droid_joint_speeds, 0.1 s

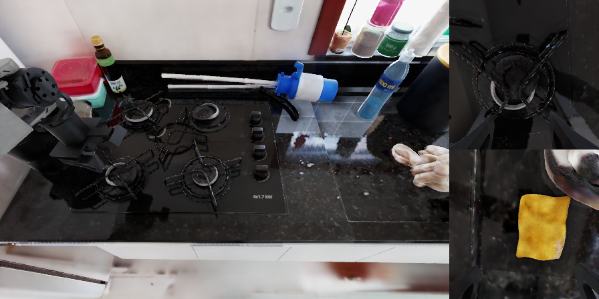R joints 39 -82 -35 81 -4 22 89, 419 -703 85, -2 19 -98, 99 12 0, 89. L joints 35 78 -36 -117 -2 26 90, 449 351 124, -3 -15 -99, -99 14 0, 51. Torso joints -310. Base. Head 0 54. Camera 160 59 566, 59 0 -81, 0 -100 0

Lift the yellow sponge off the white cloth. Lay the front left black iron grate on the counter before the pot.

[0.07, -0.26, 0.42, -0.20, -0.20, 0.00, -0.40, 0.01, -0.05, -0.03, -0.05, 0.10, -0.01, 0.00, -0.11, 0.43, 0.000, 0.000, 0.000, 0.00, 0.00, 0.00]
